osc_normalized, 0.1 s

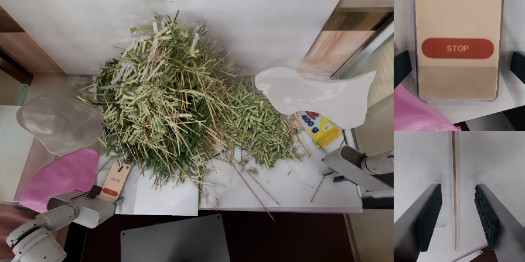R 360 -659 35, 0 -1 -100, -72 -69 1, 31. L 425 142 15, 26 -14 -96, -44 -90 1, 94. Base. Camera 332 -197 776, 35 -3 -94, -16 -99 -3

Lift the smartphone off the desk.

[0.000, 0.000, 0.000, 0.000, 0.000, 0.000, 0.35, 0.000, 0.000, 0.000, 0.000, 0.000, 0.000, -0.43, 0.000, 0.000, 0.000]
